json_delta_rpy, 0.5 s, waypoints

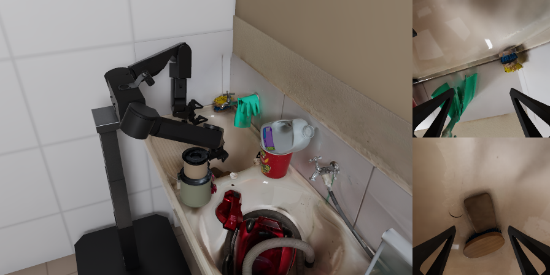R 454 57 87, 9 13 -99, 99 10 10, 94. L 450 226 331, 94 0 -34, 10 95 29, 99. Camera -212 -1445 1393, 31 76 -56, 93 -38 0

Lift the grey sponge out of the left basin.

{"right": {"position": {"x": 1.6, "y": 1.4, "z": -28.3}, "rotation": {"roll": 4.1, "pitch": -4.6, "yaw": 1.3}, "grip": 0.95}, "left": {"position": {"x": -1.2, "y": 0.0, "z": -2.0}}}
